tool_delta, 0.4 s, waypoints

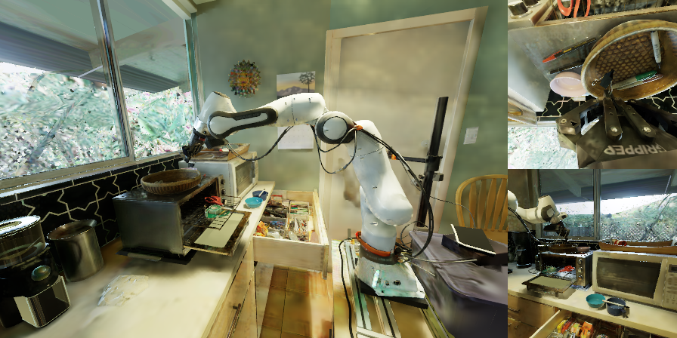R -320 148 861, -56 80 21, -35 0 -94, 2. Camera 521, -1 23 97, 100 3 0

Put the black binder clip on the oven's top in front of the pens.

R523413497492500489498
